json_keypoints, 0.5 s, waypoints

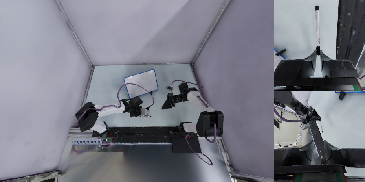R 164 -152 163, -3 91 -41, 60 -31 -74, 36. L 134 52 55, -2 -43 -90, -99 12 -3, 11. Camera -159 26 948, 51 2 -86, 0 -100 -3
{"right": {"points": [167.0, -261.5, 211.9, 147.0, -143.1, 184.0, 180.7, -160.7, 142.3]}, "left": {"points": [137.2, 103.5, 162.9, 118.9, 53.8, 54.1, 149.7, 50.1, 55.0]}}

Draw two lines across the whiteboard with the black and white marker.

{"right": {"points": [171.3, -240.1, 202.6, 155.5, -120.8, 176.0, 188.2, -139.0, 134.2]}, "left": {"points": [181.2, 110.0, 203.3, 174.4, 34.5, 109.8, 194.3, 33.5, 111.3]}}
